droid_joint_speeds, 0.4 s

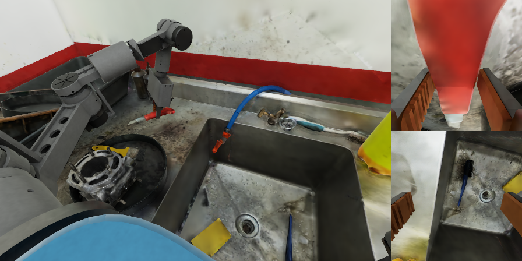R joints 36 71 -95 -60 -97 53, 311 -178 433, 0 0 -100, -43 90 0, 68. L joints -14 57 -49 -89 115 12, 446 507 345, -27 15 -95, -47 -88 0, 31. Base. Head 36 46. Camera 94 36 788, 56 45 -70, 58 -81 -6

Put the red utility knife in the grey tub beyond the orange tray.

[0.00, 0.00, 0.00, 0.00, 0.00, 0.00, 0.00, -0.32, 0.21, 0.60, 0.38, 0.24, 1.03, 1.00, 0.000, 0.000, -0.002, 0.00, 0.00]
